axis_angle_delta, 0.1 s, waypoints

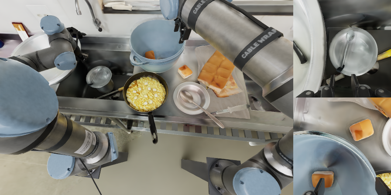R 623 -77 276, 2 6 -100, -95 -31 -4, 80. L 541 489 154, 23 22 -95, 5 -97 -22, 28. Camera 66 -3 763, 39 10 -91, 11 -99 -6

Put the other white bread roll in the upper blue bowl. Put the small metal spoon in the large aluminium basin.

right position: -2.5 -5.5 -0.7; rotation: 0.04 0.02 -1.00 31.0; gripper: 8.0
left position: -2.6 -4.6 -6.2; rotation: 0.31 0.07 -0.95 11.3; gripper: 2.8
